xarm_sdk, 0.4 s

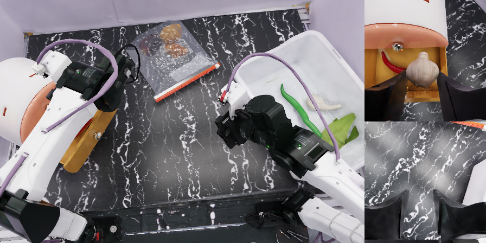R 246 -122 155, 58 50 -64, 64 -76 -1, 44. L 331 272 227, 44 74 -50, 85 -53 -3, 52. Camera 17 10 825, 35 -2 -94, -9 -100 -1
right.set_servo_cartesian([246.0, -122.4, 155.4, -179.2, -49.9, 39.5])
right.set_gripper_position(440)
left.set_servo_cartesian([330.7, 271.6, 227.4, -176.2, -59.8, 54.9])
left.set_gripper_position(524)

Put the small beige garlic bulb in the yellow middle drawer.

right.set_servo_cartesian([246.1, -122.3, 155.2, -179.2, -49.9, 39.5])
right.set_gripper_position(437)
left.set_servo_cartesian([315.6, 296.2, 191.7, -176.6, -59.3, 55.7])
left.set_gripper_position(400)
